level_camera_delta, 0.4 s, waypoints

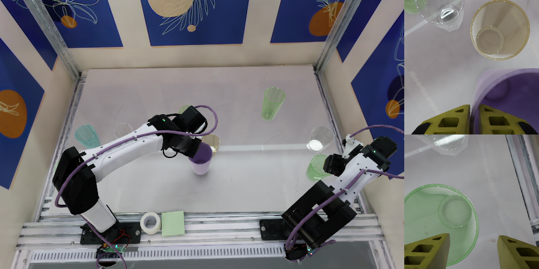R 446 839 361, 7 92 38, 95 5 -31, 41. L -52 810 431, 20 93 30, 87 -2 -49, 6. Camera 948, -1 86 51, 100 2 0

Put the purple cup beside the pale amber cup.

R506516508500501499499 L498510500499500501494
